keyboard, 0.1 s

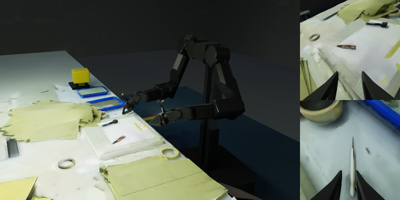R -191 797 1912, -61 79 8, 16 2 99, 23. L 9 670 1459, -89 42 18, 29 20 94, 40. Camera 819, 0 34 94, 100 0 0

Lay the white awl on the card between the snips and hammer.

R> f2
